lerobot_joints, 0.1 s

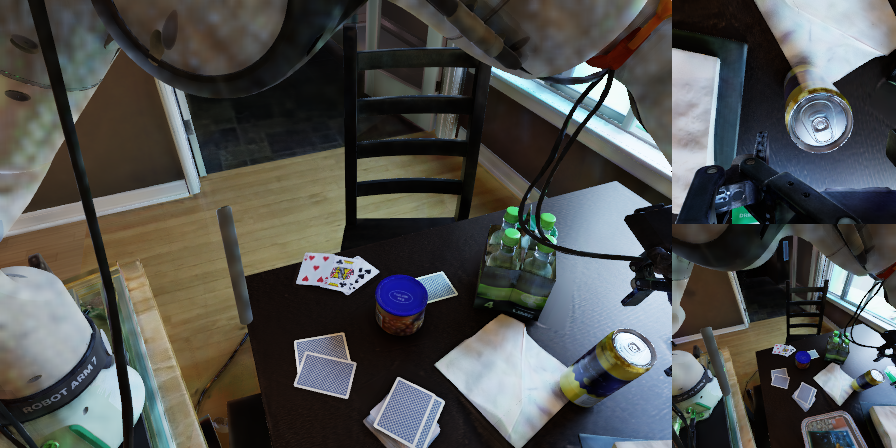R joints -26 45 -6 -77 14 116 -11, 623 -337 170, -3 17 -98, 44 89 14, 87. Camera 149 -400 623, 38 66 -65, 85 -53 -3
{"j1.pos": -26.2, "j2.pos": 45.2, "j3.pos": -6.4, "j4.pos": -76.9, "j5.pos": 13.6, "j6.pos": 115.6, "j7.pos": -10.7, "grip.pos": 99}

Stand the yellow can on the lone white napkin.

{"j1.pos": -26.0, "j2.pos": 45.7, "j3.pos": -6.3, "j4.pos": -78.5, "j5.pos": 13.8, "j6.pos": 117.6, "j7.pos": -10.8, "grip.pos": 100}
